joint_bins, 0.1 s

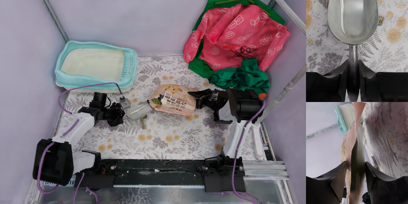R joints -4 119 32 67 -46 93, 386 -179 72, 70 68 -23, -36 5 -93, 37. L joints -11 68 34 -27 33 40, 231 195 80, 31 -59 -74, -87 -50 3, 18. Camera -177 7 959, 51 2 -86, 1 -100 -2

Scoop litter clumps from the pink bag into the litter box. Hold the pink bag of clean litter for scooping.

128 126 128 125 128 127 0 128 127 128 128 128 128 0
